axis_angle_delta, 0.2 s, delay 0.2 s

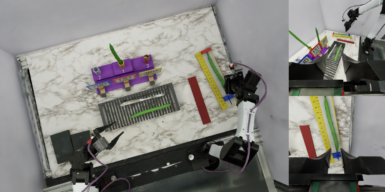R 316 -495 102, 55 -5 -83, -3 -100 4, 36. L 245 96 298, 39 -92 0, -92 -39 0, 49. Camera 236 -21 1342, 11 -3 -99, -27 -96 0

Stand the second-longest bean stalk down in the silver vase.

right position: 8.3 1.6 -2.7; rotation: 0.15 -0.22 0.96 18.7; gripper: 3.6
left position: 0.0 0.0 0.0; rotation: 0.25 0.88 -0.40 0.1; gripper: 5.0
